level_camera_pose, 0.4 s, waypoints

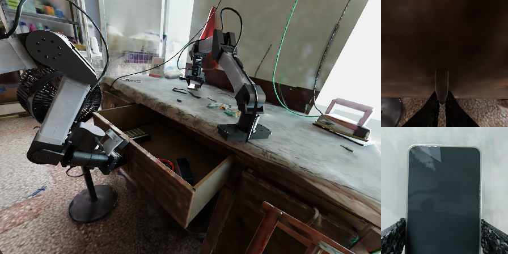R 61 210 1059, 7 92 39, 99 -1 -16, 76. L -202 422 475, 53 57 64, 77 0 -64, 9. Camera 498, 7 44 89, 99 -15 0
R515552515507592539599499484076 L450606369553557564577500436009

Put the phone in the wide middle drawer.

R504541500504591541600499494035 L450606369553557563577500436000
